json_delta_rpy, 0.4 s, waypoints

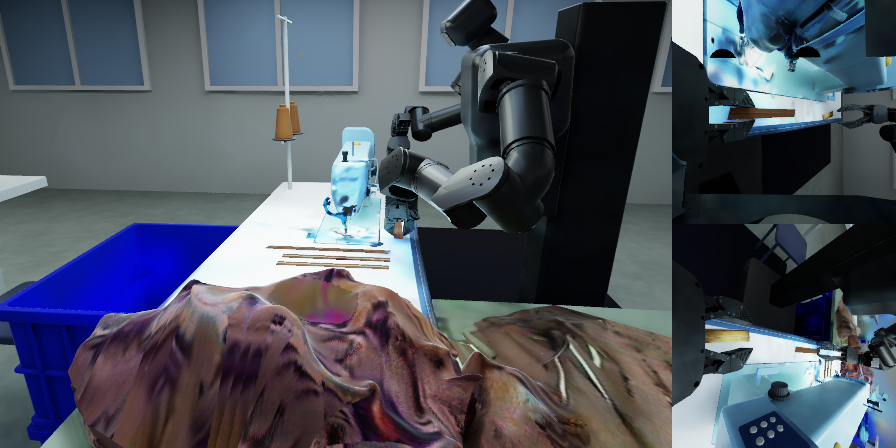R 194 -409 69, -10 70 -71, 99 14 0, 49. L 215 -5 24, 0 -71 -70, -100 1 0, 24. Camera 266 1211 446, 10 -94 -32, -99 -10 0

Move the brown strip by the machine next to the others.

{"right": {"position": {"x": -0.1, "y": 0.1, "z": 0.0}, "rotation": {"roll": 0.0, "pitch": 0.1, "yaw": 0.0}, "grip": 0.45}, "left": {"position": {"x": 11.8, "y": 89.8, "z": 122.1}, "rotation": {"roll": -5.9, "pitch": 0.1, "yaw": -2.1}, "grip": 0.10}}
